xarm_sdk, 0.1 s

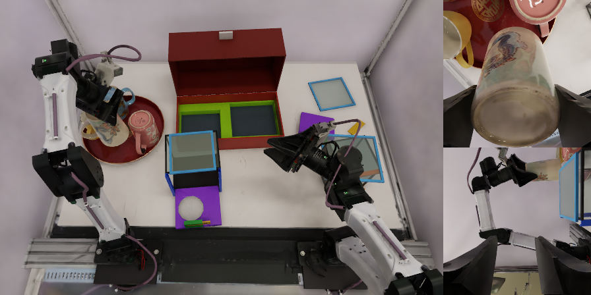R 224 -109 278, 59 81 2, -5 7 -100, 45. L 354 378 231, 30 -19 -93, -49 -87 2, 81. Camera -174 9 981, 49 2 -87, 1 -100 -1
right.set_servo_cartesian([224.5, -109.0, 277.9, -88.7, 4.7, -36.0])
right.set_gripper_position(444)
left.set_servo_cartesian([354.3, 378.1, 231.3, 178.7, -20.9, -29.1])
left.set_gripper_position(794)

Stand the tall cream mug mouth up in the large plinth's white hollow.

right.set_servo_cartesian([226.5, -108.9, 285.3, -87.3, 3.9, -36.6])
right.set_gripper_position(449)
left.set_servo_cartesian([358.3, 323.0, 302.0, 170.9, -37.7, -22.6])
left.set_gripper_position(391)
